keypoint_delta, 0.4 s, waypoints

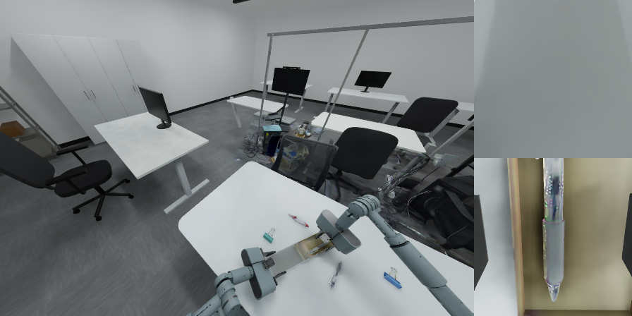R 433 742 258, 0 100 -1, -37 1 93, 55. L 190 772 183, 78 55 29, 35 0 -94, 75. Base. Camera 797, 0 62 79, 100 0 0

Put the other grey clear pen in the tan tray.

R503494503502501499500499508 L500500500486500538515500461
